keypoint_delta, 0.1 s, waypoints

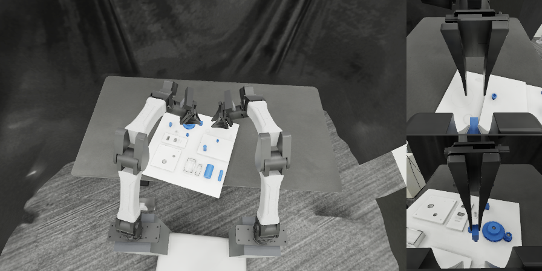R 56 855 541, -92 39 2, 2 1 100, 30. L -15 850 546, 88 48 -2, -3 0 -100, 9. Camera 961, 1 87 49, 100 -1 0

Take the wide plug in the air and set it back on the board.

R500499499500502496501502505 L499501499502498508501498489
